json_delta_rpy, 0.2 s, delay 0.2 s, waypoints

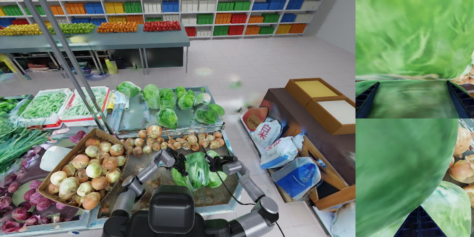R 507 -277 192, 51 44 -74, 83 -48 29, 0. L 471 -109 176, 16 -50 -85, 99 13 11, 103. Camera -65 -49 1292, 69 2 -72, 2 -100 0

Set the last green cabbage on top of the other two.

{"right": {"position": {"x": 0.1, "y": -4.0, "z": 0.0}, "rotation": {"roll": 1.5, "pitch": -0.4, "yaw": 1.3}}, "left": {"position": {"x": -1.9, "y": -4.0, "z": 0.0}, "rotation": {"roll": -1.8, "pitch": -0.5, "yaw": -0.6}}}
